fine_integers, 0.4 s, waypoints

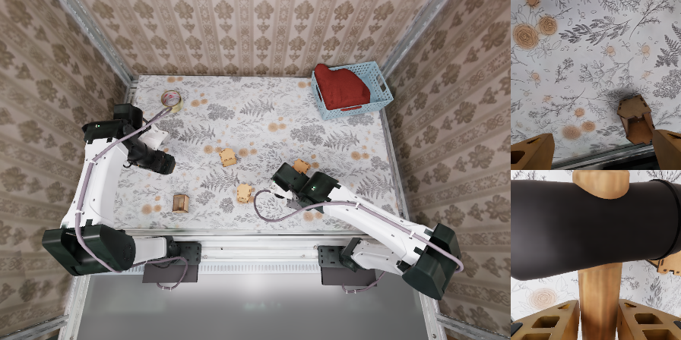R 204 -124 120, 29 -6 -96, 92 -25 29, 22. L 271 333 173, 7 -3 -100, -26 -97 1, 66. Camera 23 21 850, 33 0 -94, 2 -100 1
20364,-12353,11999,23072,17605,2825,2213,27140,33271,17263,30950,-4051,1210,6644

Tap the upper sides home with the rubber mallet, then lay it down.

19779,-5946,14720,28846,15549,5196,0,27132,33253,17280,30940,-4055,1217,6720
